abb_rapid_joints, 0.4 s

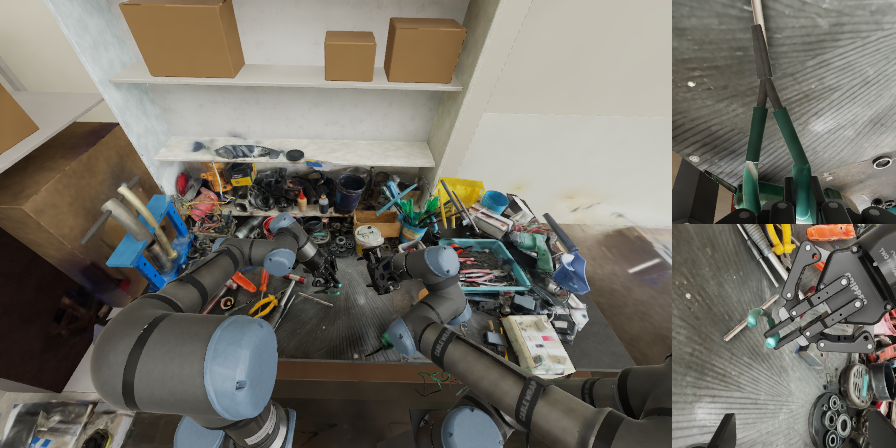R joints -52 -76 -137 -19 102 -81, 420 -80 235, 36 53 -77, 73 36 59, 87. L joints -92 -97 -116 -68 56 -63, 424 9 148, -18 -55 -82, 91 -42 8, 14. Camera -49 12 985, 67 0 -74, 2 -100 2
T_ROB_R: MoveAbsJ [-52.4,-76.4,-136.6,-18.6,101.7,-80.9], vmax, fine, tool0;
T_ROB_R: g_MoveTo 87.5;
T_ROB_L: MoveAbsJ [-92.3,-97.1,-116.0,-68.4,56.4,-62.7], vmax, fine, tool0;
T_ROB_L: g_MoveTo 13.7;

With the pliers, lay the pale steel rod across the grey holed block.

T_ROB_R: MoveAbsJ [-47.6,-82.2,-142.8,-4.3,106.5,-104.4], vmax, fine, tool0;
T_ROB_L: g_MoveTo 0.0;
